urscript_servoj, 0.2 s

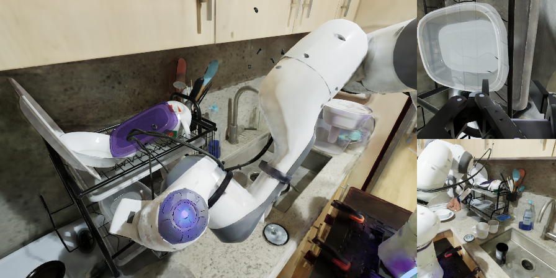R joints 16 38 34 -101 -81 132 17, 579 457 144, 63 -8 -77, -77 10 -63, 53. Camera 221 597 638, 57 -64 -52, -75 -66 -1
servoj([0.2765, 0.6718, 0.5903, -1.7622, -1.4219, 2.3061, 0.2902])
rq_move(102)

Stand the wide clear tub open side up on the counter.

servoj([0.3044, 0.7141, 0.5712, -1.7258, -1.4235, 2.2694, 0.2972])
rq_move(103)
